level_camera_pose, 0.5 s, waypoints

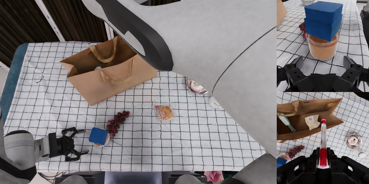R 12 454 397, 13 99 -1, 95 -13 29, 16. L -242 820 81, 83 50 24, 27 1 -96, 85. Camera 860, 0 93 37, 100 0 0
R503614349513599499595487529016 L439705270583550524527501404085

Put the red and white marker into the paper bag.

R496612357505599487587502550000 L440705270583550524527500404085
